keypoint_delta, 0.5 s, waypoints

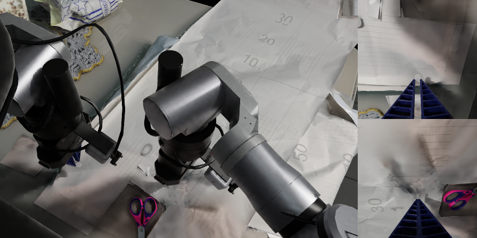R -8 680 333, -3 100 3, -56 1 -83, 3. L -215 667 359, 3 100 -1, -45 0 -89, 11. Camera 711, 0 82 57, 100 0 0

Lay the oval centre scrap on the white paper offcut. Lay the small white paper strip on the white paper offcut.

R492516497495500496500500503 L446505529500499504496500496
